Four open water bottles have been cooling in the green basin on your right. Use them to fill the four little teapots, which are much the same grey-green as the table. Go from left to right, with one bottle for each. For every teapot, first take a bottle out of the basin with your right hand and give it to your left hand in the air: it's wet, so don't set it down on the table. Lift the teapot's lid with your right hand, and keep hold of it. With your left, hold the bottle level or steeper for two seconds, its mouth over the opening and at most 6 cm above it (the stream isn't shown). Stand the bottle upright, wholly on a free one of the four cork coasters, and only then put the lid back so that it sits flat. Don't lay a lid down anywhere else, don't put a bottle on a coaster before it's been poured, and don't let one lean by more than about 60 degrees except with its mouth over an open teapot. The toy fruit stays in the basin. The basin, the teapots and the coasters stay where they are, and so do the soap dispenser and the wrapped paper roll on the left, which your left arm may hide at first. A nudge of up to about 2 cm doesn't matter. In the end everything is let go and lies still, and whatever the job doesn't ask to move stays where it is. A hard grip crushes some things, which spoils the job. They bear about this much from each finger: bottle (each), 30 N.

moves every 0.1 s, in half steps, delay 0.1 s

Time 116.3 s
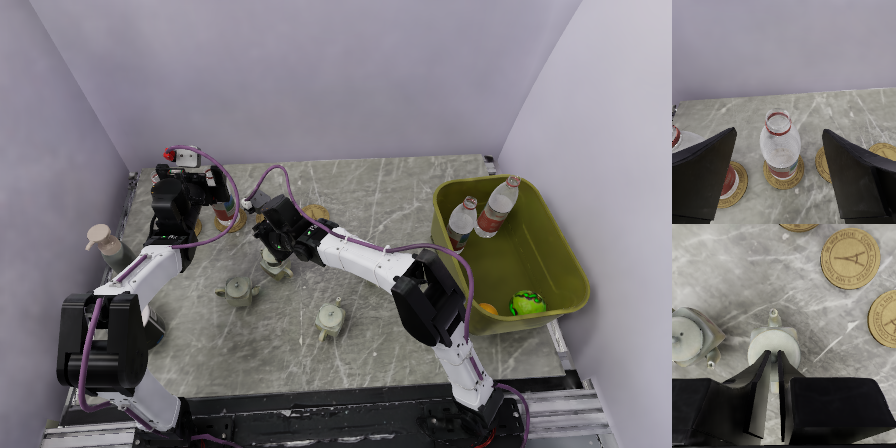C555 R460708382443568547564500577008 L423674414502509600600501498084

R503556494493500491500 L501470496506500501500
R501558494493500491500 L498490500
R503554494493500493500 L500504502
R501542494495500493500 L500510502
R501522496 L502510502
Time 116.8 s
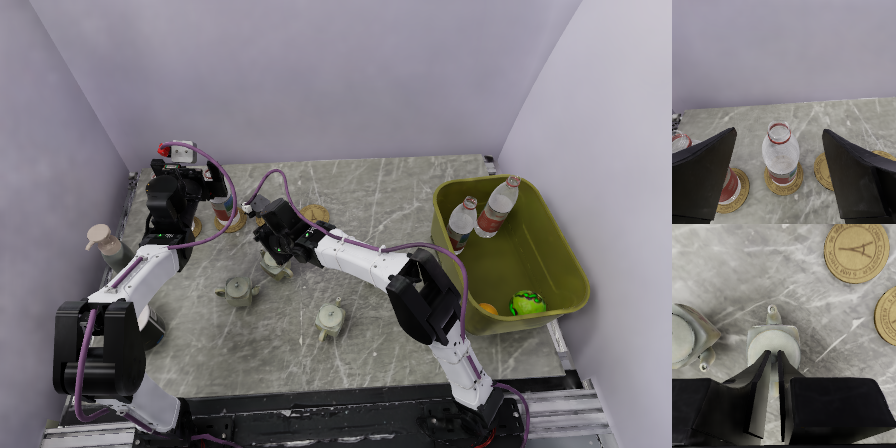C555 R460714382445571545564500577008 L423669413502505600600500498084

L500510502
L500510502
L500510502
L500508502
L500508502
L500508502
L500508502
L500508502
L500508502
L500508502
L500506502
L500506500
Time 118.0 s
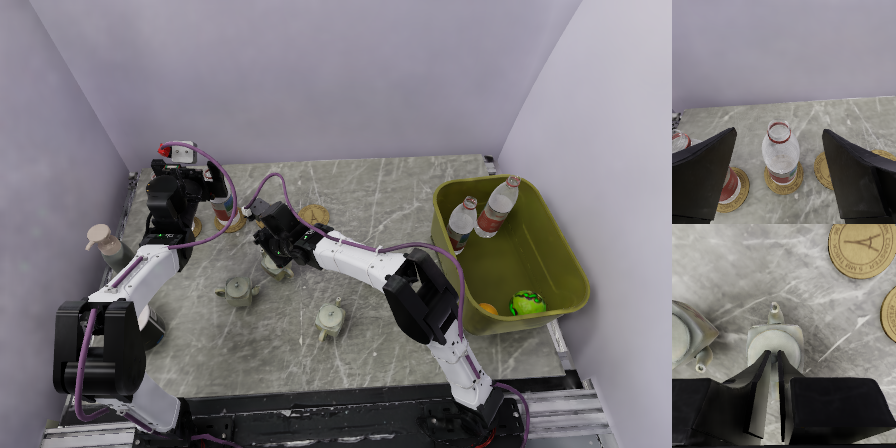C555 R460715381446571545564500577008 L423669413502505600600501498084

hold
hold
hold
R500500500500500500519
R500500500500500500519
R500500500500500500516
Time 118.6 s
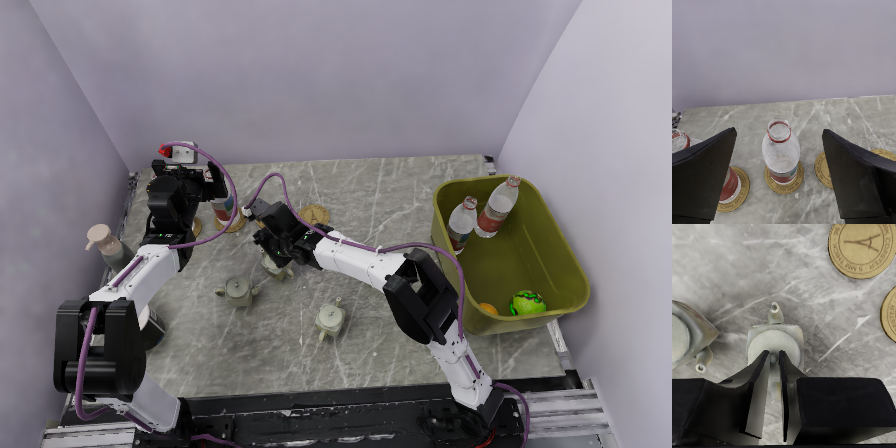C555 R460715381446571545564500577017 L423670413502506600600501498084

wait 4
R500474500503500505500
R498450502507500509500
R498412502513500517500
R495374503518500523500
R510342502523502528534
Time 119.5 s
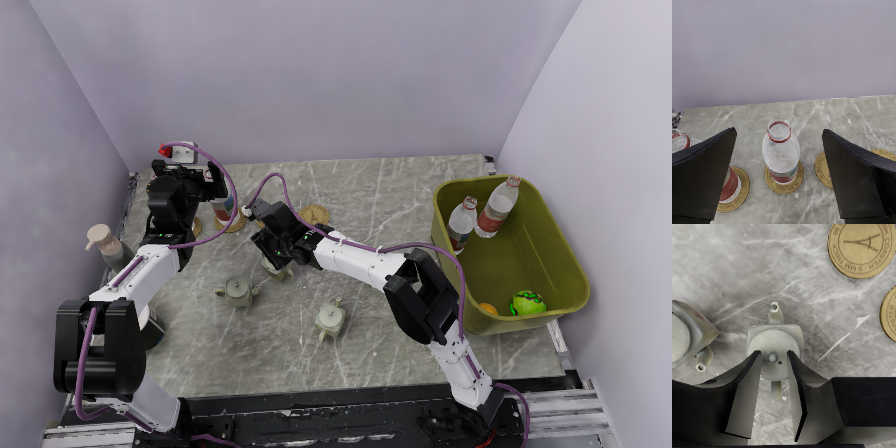C555 R460714381446571545564500577026 L423670413502506600600501498084

R507358505522502526534
R524362504522506526524
R548402502519512520500
R578436497514518513500
R592448496514522511500
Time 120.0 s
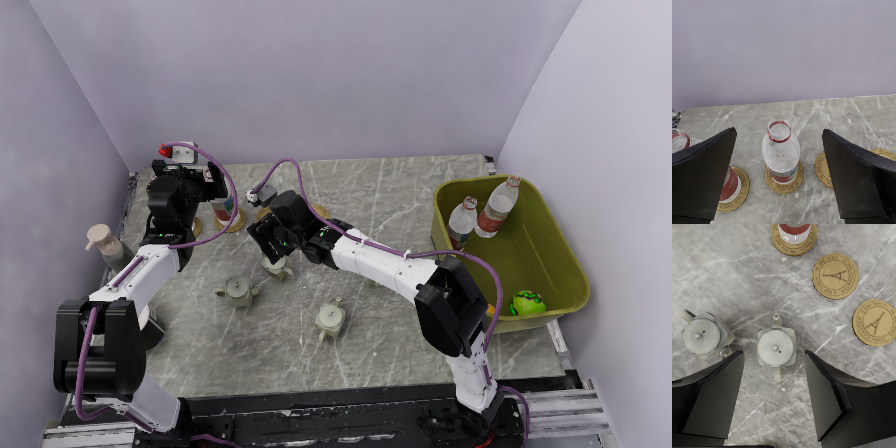C555 R463696379439560552565499576059 L423670413502506600600501498084

R567444510514518511500
R569442514516520513500
R573444513516520513500
R593456504512522510500
R574454509512518510500
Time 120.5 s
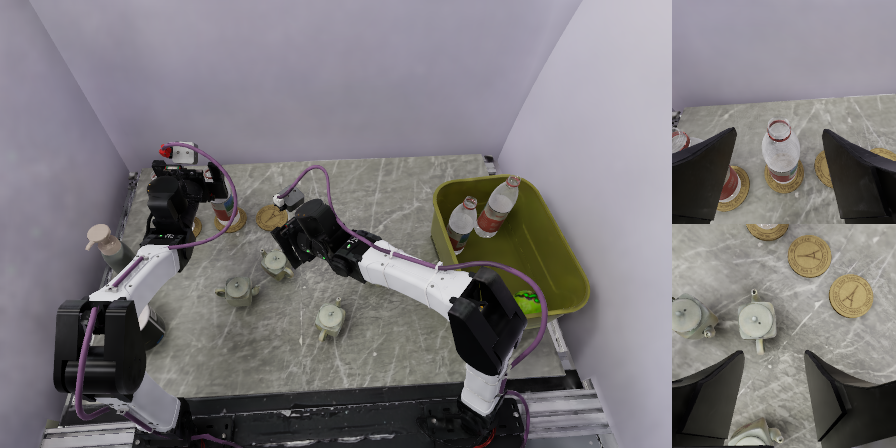C555 R478693376444557560572497570059 L423670413502506600600501498084

R571446510514520513500
R574452507514520511500
R591464500513522508500
R572464504511520508500
R574458507513520508500
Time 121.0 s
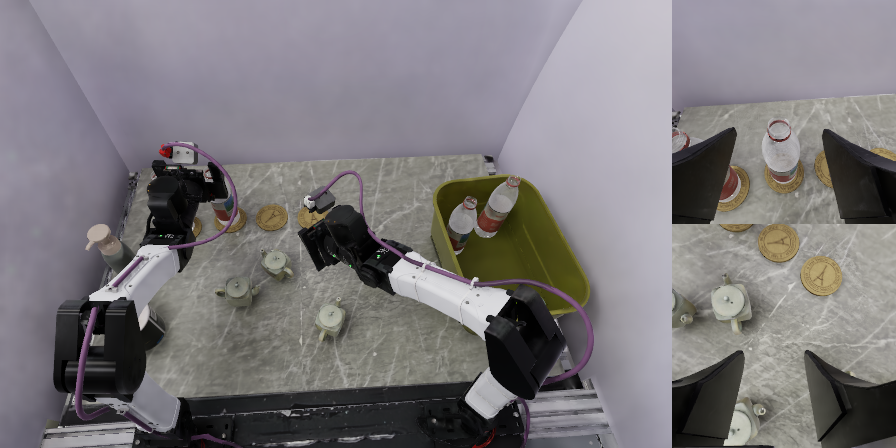C555 R492690375450553568579495562059 L423670413502506600600501498084

R576460505513520508500
R593470500513522508500
R577470503511520508500
R574464505513520508500
R574466505513520508500
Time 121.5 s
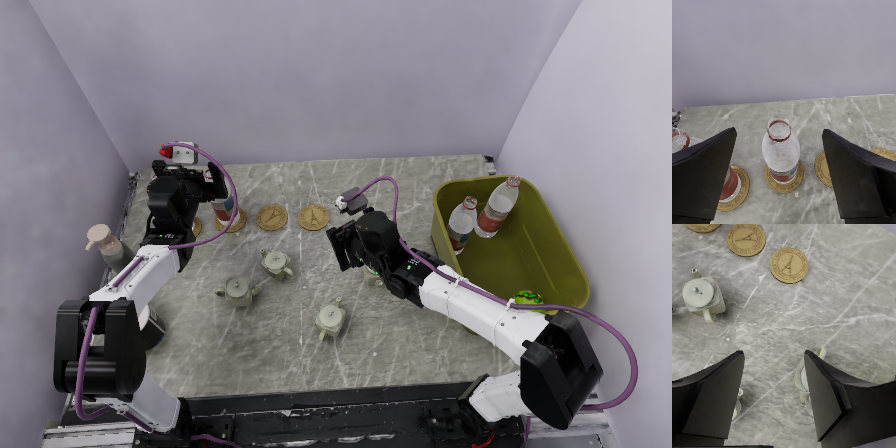C555 R506686374456549576585494552059 L423670413502506600600501498084

R593476500511522506500
R577476503509518506500
R576470505511518506500
R578476505510518504500
R595486504508520503500
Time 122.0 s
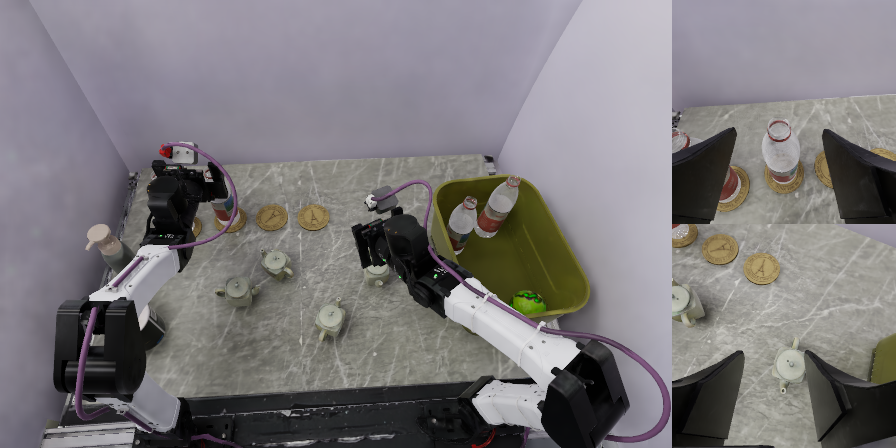C555 R520683373464543582590495543059 L423670413502506600600501498084

R572484504508516501500
R572482504508514501500
R573486502506514501500
R591492504506516499500
R573492502506512499500
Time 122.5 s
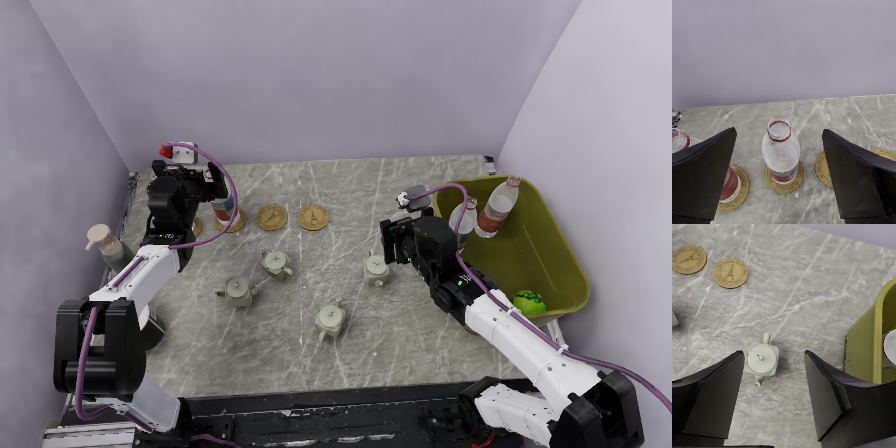C555 R535680375474539588595495530059 L423670413502506600600501498084

R566490503506508499500
R566492505504508499500
R581492510506512501500
R564492507506508499500
R560488506506506499500
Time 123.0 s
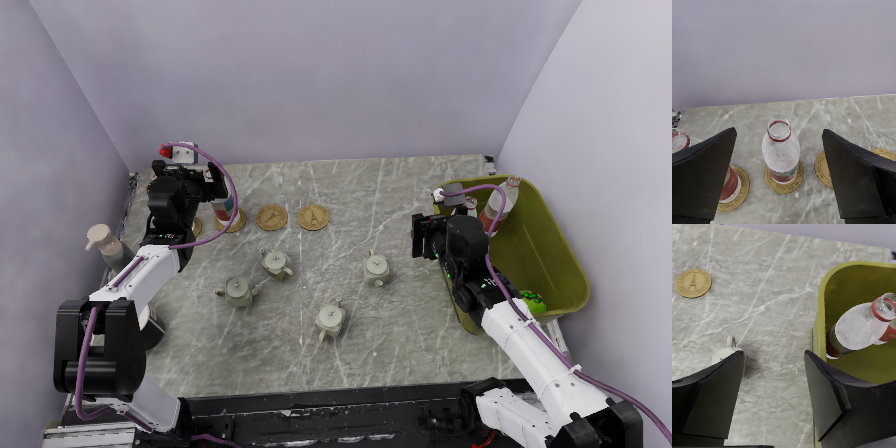C555 R552678377486536592599496517059 L423670413502506600600501498084

R559484510508506499500
R576482517510510502500
R563482513510508500500
R558480514510506500500
R558480514510504500500
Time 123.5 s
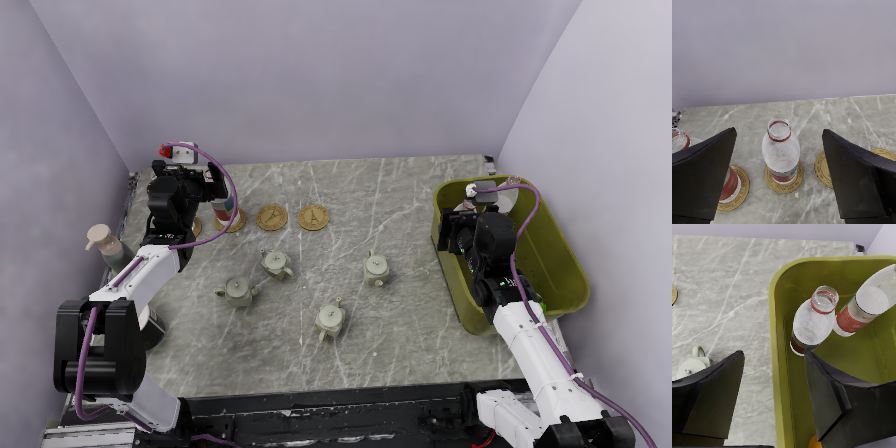C555 R566677379496535594600496506059 L423670413502506600600501498084

R574478519512508500500
R560480516510506500500
R556480518510506500500
R559478520510506500500
R577474523512510500500
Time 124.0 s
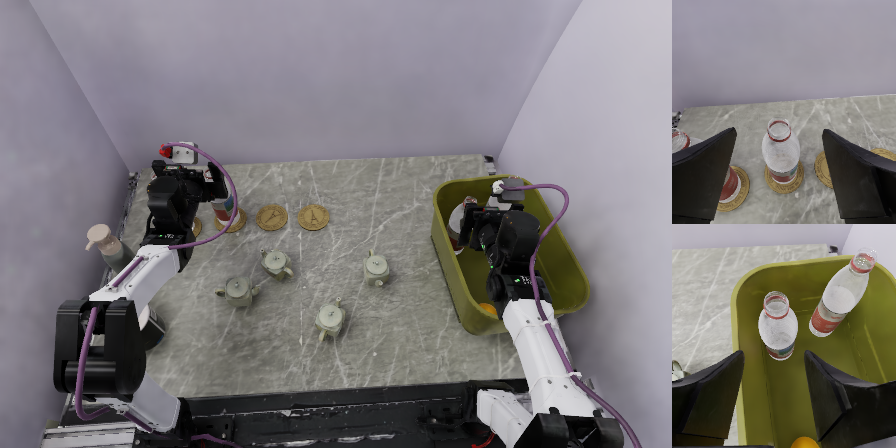C555 R579676381504532595600498497059 L423670413502506600600501498084

R563472521513508498500
R559464524515506496500
R560454529517504497500
R579450534519508497500
R566452528517508497500
